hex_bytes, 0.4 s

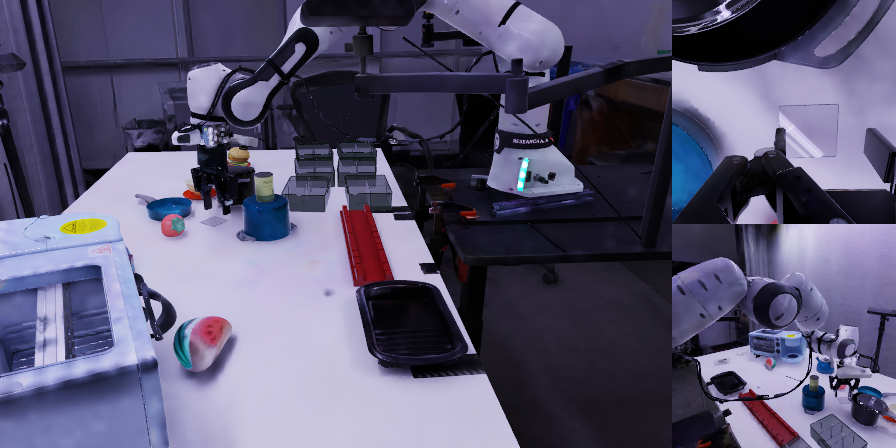R -295 499 1311, 1 100 -1, 81 -1 -58, 62. Camera 534, 0 38 92, 100 0 0

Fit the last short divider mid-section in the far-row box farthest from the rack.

80380480F7F18047F84C4
